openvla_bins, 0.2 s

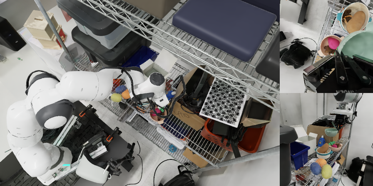R 90 68 1131, 4 39 92, 28 -89 36, 4. Camera 1251, -2 -45 -89

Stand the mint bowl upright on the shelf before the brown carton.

153 164 123 129 138 147 1
